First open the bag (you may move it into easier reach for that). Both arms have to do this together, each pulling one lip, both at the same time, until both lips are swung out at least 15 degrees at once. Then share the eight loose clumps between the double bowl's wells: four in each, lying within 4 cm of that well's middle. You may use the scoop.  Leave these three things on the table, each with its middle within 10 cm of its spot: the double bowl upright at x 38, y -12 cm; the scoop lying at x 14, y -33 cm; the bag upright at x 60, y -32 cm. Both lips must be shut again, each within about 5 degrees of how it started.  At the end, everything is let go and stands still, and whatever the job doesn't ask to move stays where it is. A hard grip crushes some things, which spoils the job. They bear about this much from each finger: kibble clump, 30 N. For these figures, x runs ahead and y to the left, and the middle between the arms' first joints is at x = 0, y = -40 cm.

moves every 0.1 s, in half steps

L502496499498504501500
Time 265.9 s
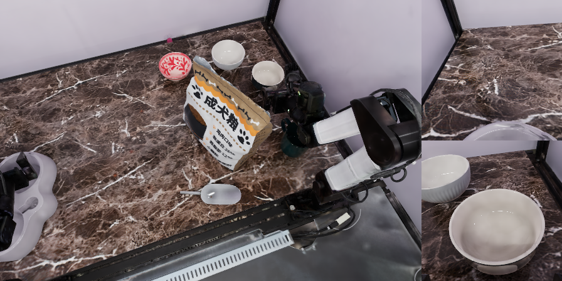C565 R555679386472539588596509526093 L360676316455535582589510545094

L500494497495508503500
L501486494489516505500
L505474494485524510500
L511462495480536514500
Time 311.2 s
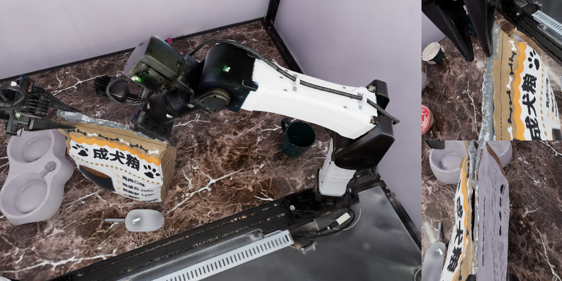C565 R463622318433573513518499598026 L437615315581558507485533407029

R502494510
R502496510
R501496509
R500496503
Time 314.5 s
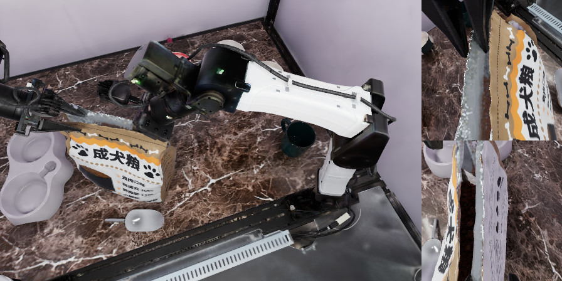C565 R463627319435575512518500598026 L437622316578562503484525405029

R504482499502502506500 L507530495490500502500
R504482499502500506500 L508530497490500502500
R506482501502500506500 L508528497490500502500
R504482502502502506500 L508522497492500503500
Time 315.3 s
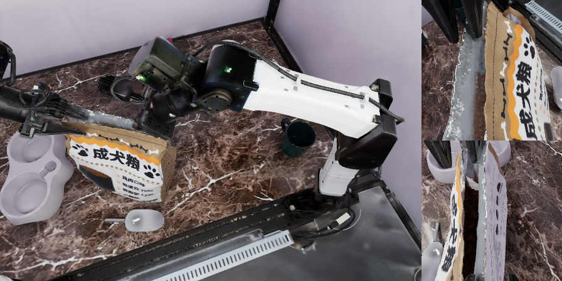C565 R464624319432573513518500598026 L437625316577563501483522404029

R500506503 L505512497
R498506501 L503510498
R498504501 L500506500
R498504501
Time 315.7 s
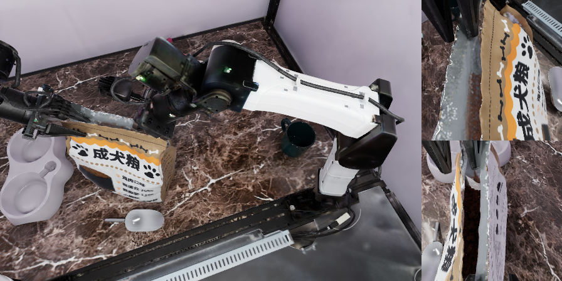C565 R464624319433573513518500598026 L438626316577564499483519403029

R498504501
hold
hold
hold
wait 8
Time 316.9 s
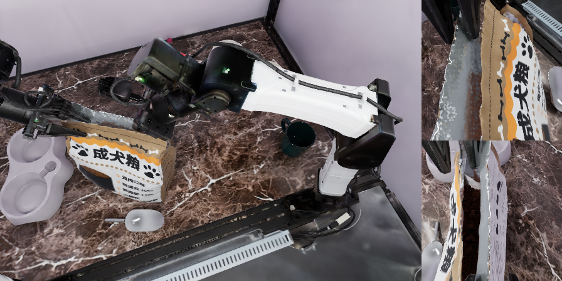C565 R464625319433573512518500598026 L438626316577564499483519403029

R498498487500500500486 L500498500502500499488
R493496473500500500486 L500498500502500499488
R494498475500500500485 L500498500502500499482
R495498479500498500494 L500500497499500498490
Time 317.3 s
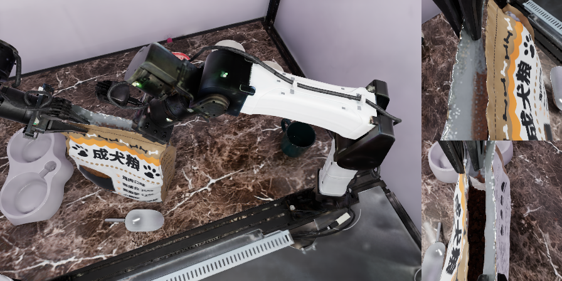C565 R463625317433573513519500598008 L438626316577564499482520404014

R500498490 L499500496497500500494
R500496490
R499496488
R499496488
R500496490498496501507 L498500501502498499495
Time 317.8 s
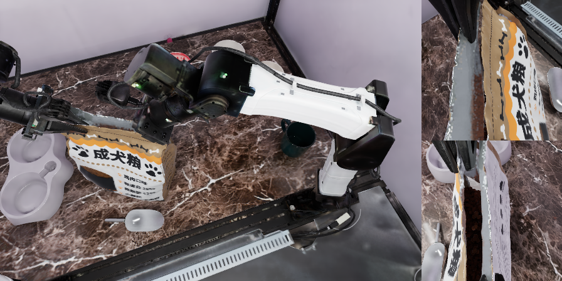C565 R463625317433573513520500598006 L438626315577564499482519404012

R500496493 L498500497
R502496499494496502500 L496496488503498498490
R503494505491498504500 L494494485
R505492514485500506500 L491494480507500500500
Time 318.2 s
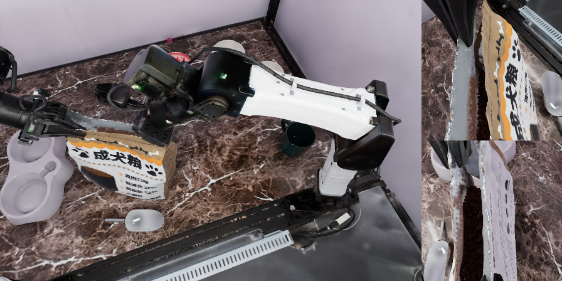C565 R463625316433574511518502598004 L438625311578563498484517403008

R505492521481500508500 L489494481512500499500
R507490527479500508500 L488494484514502500500
R507490527477502509500 L485494486518502502500
R508492526477502509500 L484494492523502501500
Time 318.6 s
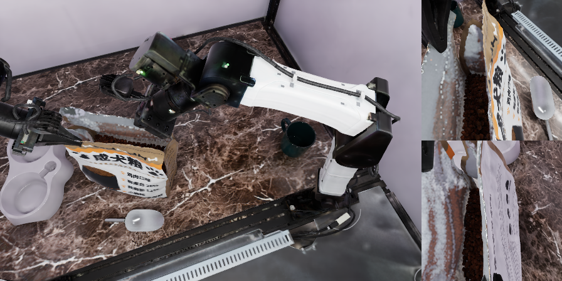C565 R464625319432573504518511598004 L437624306579562496484515402003

R507492524475502510500 L483494483521502502500
R507494524475502510500 L482494474521502502500
R507496524475502510500 L481494469520500501509
R510500527475502510518 L480496465520500501517
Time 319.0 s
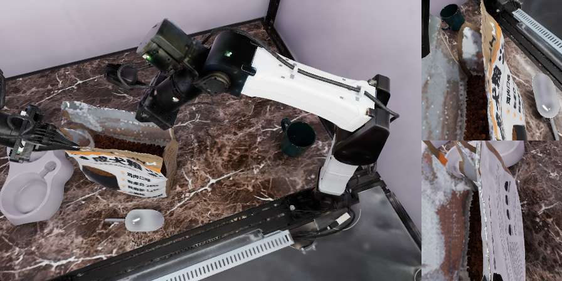C565 R464625322430571497518521596006 L437624303579561500482523404005

R511502529473502510518 L478496459520498501517
R514506537469500512518 L477498457522498499517
R514504541466500514506 L480496458528500498506
R516512547462498515509 L482496457529500496500
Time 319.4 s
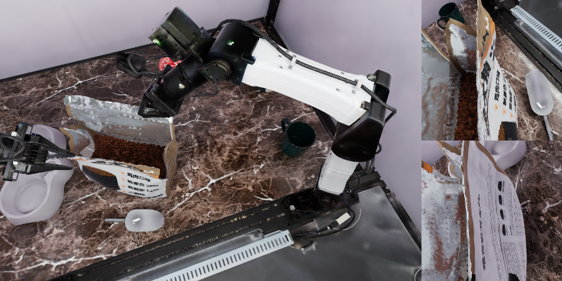C565 R465626328428568489519534592027 L434627296579561505484528405023

R519516551459498514505 L483498458531502495500
R517522545459498514500 L486500463530502494500
R513526535462496512500 L488500469530504494500
R506530525466496511500 L493498476527504493500
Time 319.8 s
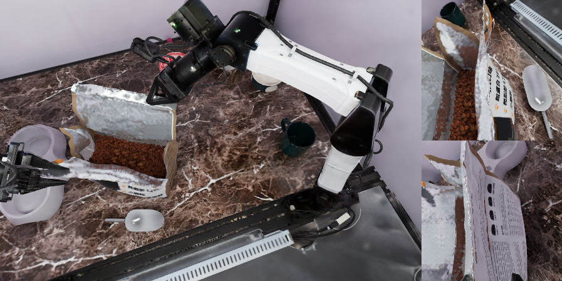C565 R468628336424562480518549585031 L432630290579560510485536408023

R502524513474494508500 L497492485521504492500
R502524510477496506500 L498490487520504493500
R504522509479496505500 L499488488517504493500
R506526513479498505500 L500490486517504493500
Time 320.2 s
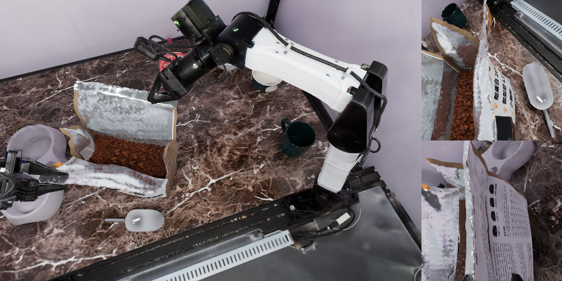C565 R468630338422557475515556581031 L431631289580559513485540410023

R507528517479498505500 L498490484517504493500
R509528516481498504500 L500488486514504492500
R508528514482498503500 L500488486514504492500
R508528511482498503500 L500488486514504492500
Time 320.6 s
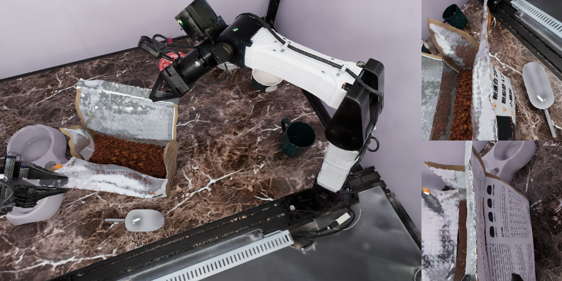C565 R469632340421554472514561578031 L431632287580558515485543411023

R507524507484498502500 L499488488513502494500
R506522505486500500500 L500486490513502494500
R507518503488500501500 L501482494511502495500
R507518503490500500500 L501484494510504493500
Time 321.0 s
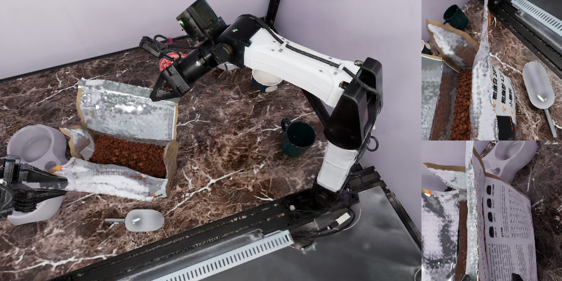C565 R468633341421553470513563577031 L431633287580557516485545412023

R507516503490500500500 L501482494508504494500
R507514503492500499500 L501482494508504494500
R507512503493500500500 L503484493507502495500
R506510501 L503486493507502495500
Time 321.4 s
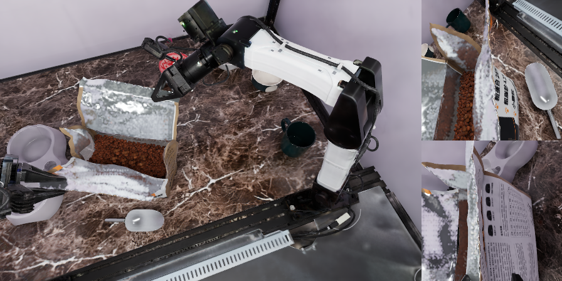C565 R469634341420552469513565575031 L431631286581556517485547413023

R503508500 L502490496
R500502497 L502496499
R501500494
R501500494 L498504501
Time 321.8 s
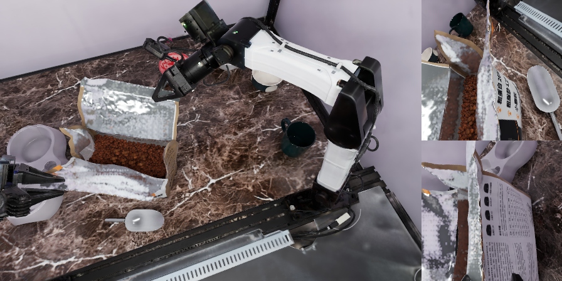C565 R469634342420551469513566574031 L431630286582554517485550414023

R502500496 L498504501
L498504501
L500504503
L500504503
L500504503
L498504501
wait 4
L499494496499500506500
L498488490497498510500
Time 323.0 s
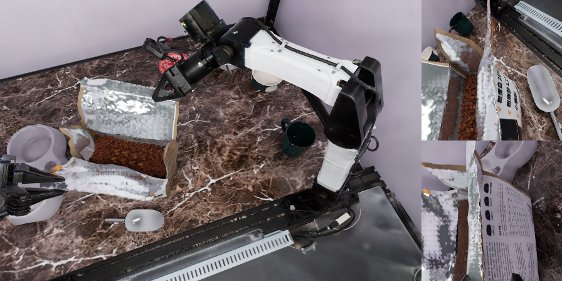C565 R469634342420551469513566574031 L431630286582554517486549414023

L496478488494496519500
L494466487494494529500
L496460498492492540500
L498466504486488546500
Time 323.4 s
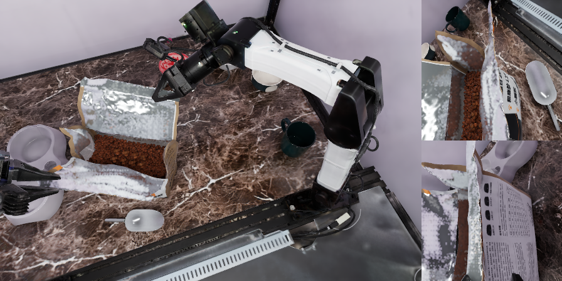C565 R469634342420551469513566574031 L431624286576562517481548414023

L500480527482484554500
L499492544481480557500
L498508560484478560500
L497518566485476562500
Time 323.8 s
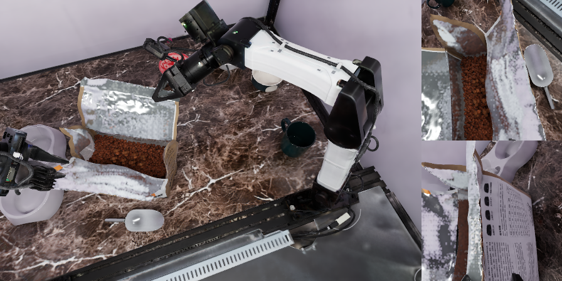C565 R469634342420551468513566574031 L435622293560579514473536411023

L494532565491474563500
L494540565493474563500
L491554560497474561500
L492558562500476559500
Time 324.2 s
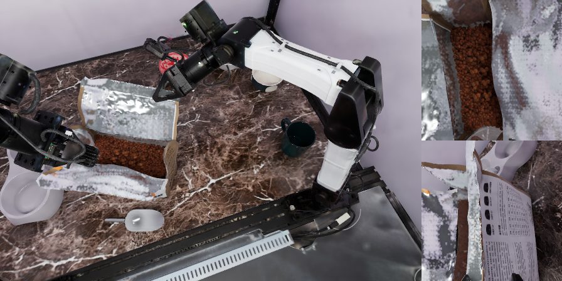C565 R470635342420552468513566574031 L437630303536593511471522407023

L488542545503480547500
L488542542503482542500
L489538537502484538500
L494536536501486533500
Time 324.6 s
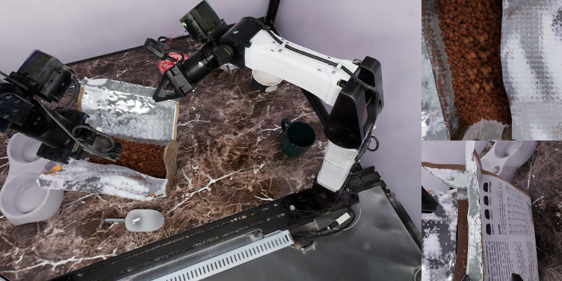C565 R470635342420552468514566574031 L438640309518598509473513405023

L496538530499490530500
L493530522500492524500
L492518516502494520500
L494510512503496518500
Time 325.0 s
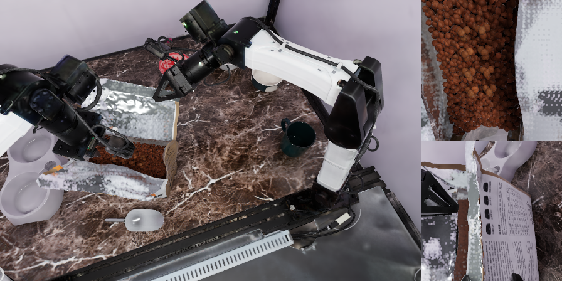C565 R470635342420552468514566574031 L438647312508600505475506403023

L495506511503496515500
L497500507504498512500
L496500505502498510500
L496500505502498510500
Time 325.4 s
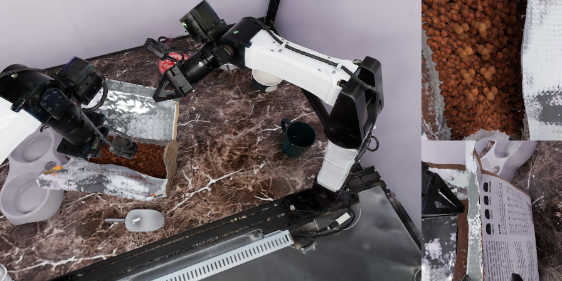C565 R470635342420552468514566574031 L438650313506600503475504403023

L498504504501498512500
L496506505501498512500
L497500502502498510500
L497492502504498509500
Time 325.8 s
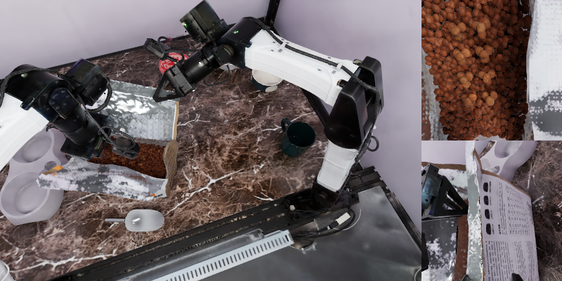C565 R470635342420552468514566574031 L438652313504600500475501403023

L497486502506498508500
L497486502506500508500
L497486502506500508500
L496488501506500508500
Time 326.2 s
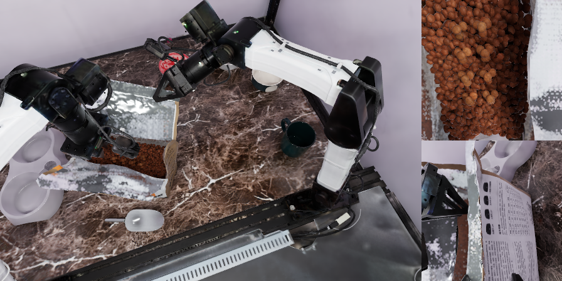C565 R470635342420552468514566574031 L438651314503600501475502403023

L496490501505500507500
L497494500503498505500
L497496500
hold
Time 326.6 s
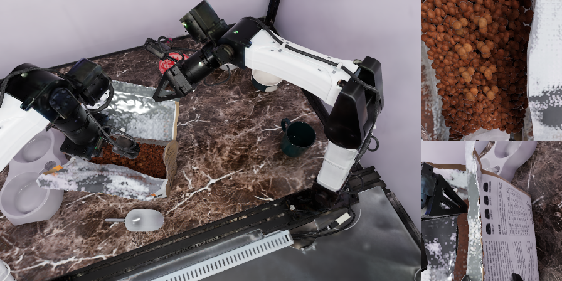C565 R470635342420552468514566574031 L437651314500600502476502403023

hold
hold
hold
L498514501499494506500
L495532503496488512500
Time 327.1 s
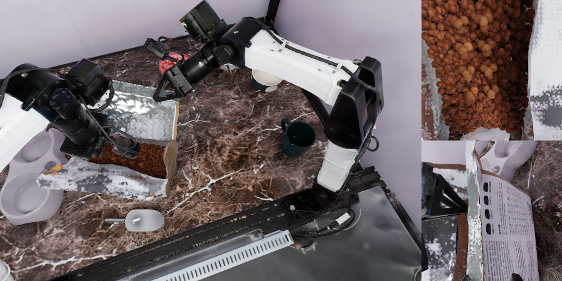C565 R470635342420552468514566574031 L437651314499600503477503403023

L492548506495482518500
L490562507492480523500
L490556507492482520500
L492542506495488513500
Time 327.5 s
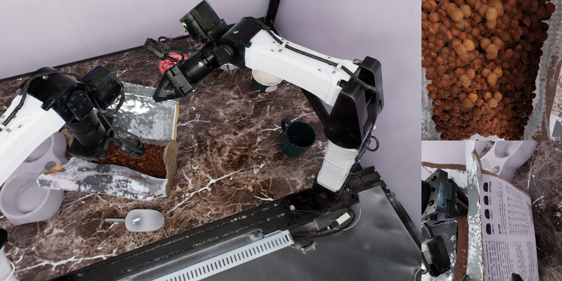C565 R470635342420552468514566574031 L436656315491600500485499401023

L494524502497494507500
L494514499
L496514498
L494526499
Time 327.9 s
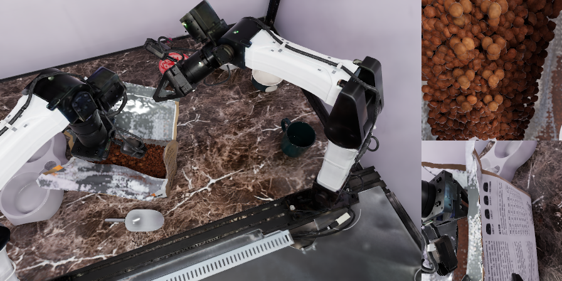C565 R470635342420552468514566574031 L436658314489599499487497401023

L494532499
L495532503
L497522507
L500514510508500497500
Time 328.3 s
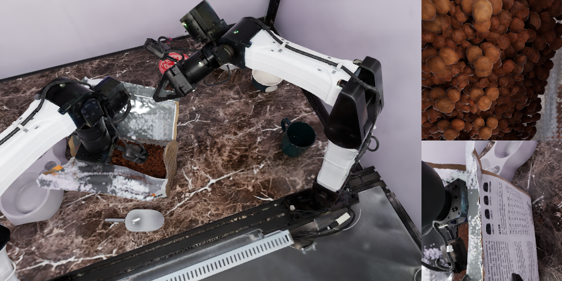C565 R470635342420552468514566574031 L435664313487599496487494401023

L498508511508500497500
L497506510508500497500
L496510508505500497500
L497512507
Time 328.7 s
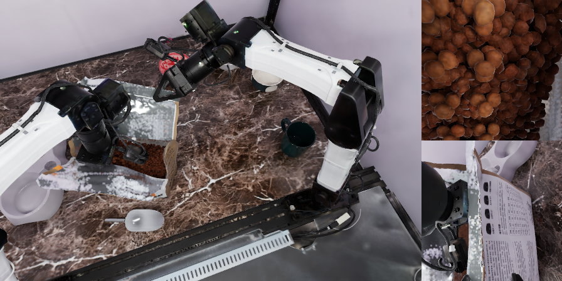C565 R470635342420552468514566574031 L435665313488599498487496401023

L497510507
L496510508
L496510508
L496510508
L496510508
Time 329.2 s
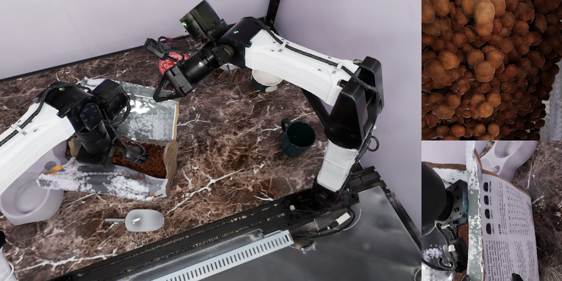C565 R470635342420552468514566574031 L435665313488599498487497401023

L496510508
L496510508
L495510506
L503506505
L511504505
L517504503
L522502504
L527500503
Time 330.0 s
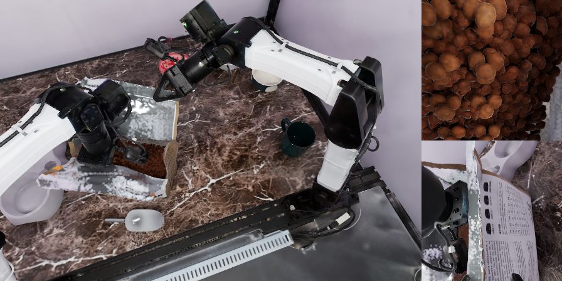C565 R470635342420552468514566574031 L436665313487599499487497401023

L530500504
L524498503
L517498503
L511500502
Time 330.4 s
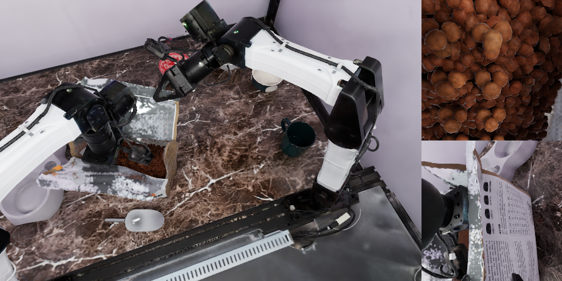C565 R470635342420552468514566574031 L438665314487599500487498401023

L510504500
L510504500499500498495
L510504500499500498495
L510504500499500498495
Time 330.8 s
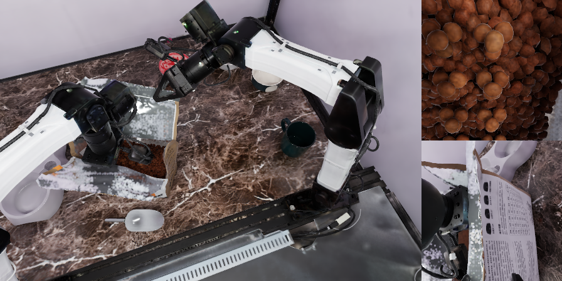C565 R470635342420552468514566574031 L438665314487599500487498401019

L510504500499500498495
L510504500499500498495
L508504501499500498495
L508504501499500498495
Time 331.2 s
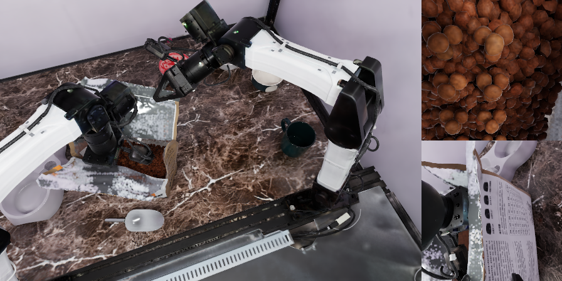C565 R470635342420552468514566574031 L438665314487599500488498401017

L506502501499500498495
L506502501499500498508
L504502499
hold
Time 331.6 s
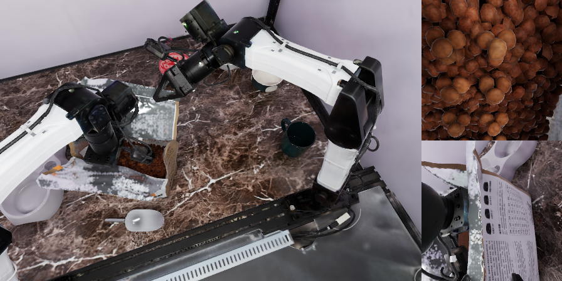C565 R470635342420552468514566574031 L439665314487599500487498401017

hold
hold
L500490500
L500478500
L500444500505502497500
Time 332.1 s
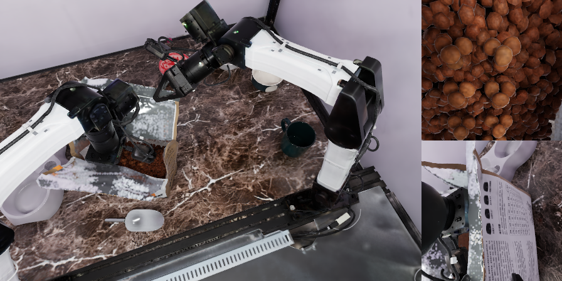C565 R470635342420552468514566574031 L440665315489599500488498401017

L496408498511502495500
L487368495524502488500
L480344492531500485500
L455336492537500484500
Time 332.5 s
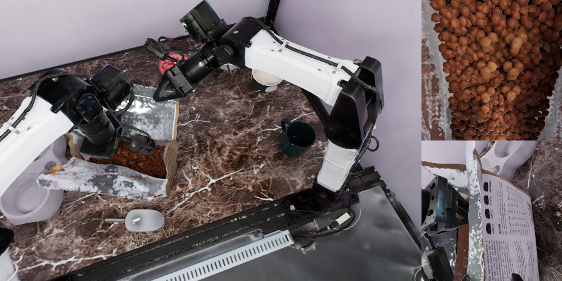C565 R470635342420552468514566574031 L442653317495600508488507401017

L455362492532500487500
L437364498535500487500
L415398508527500493500
L398418518522500497500
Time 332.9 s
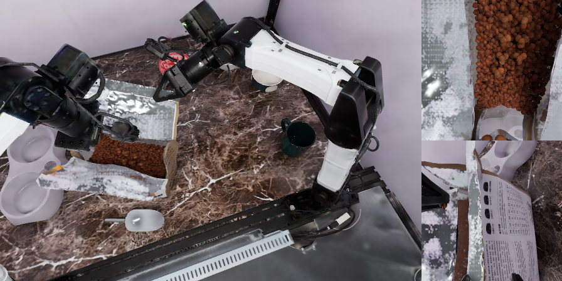C565 R470635342420552468514566574031 L436638318501598521489521403017

L399432517519500499500
L400454514514502500500
L405470511507504500500
L401482509503506500500
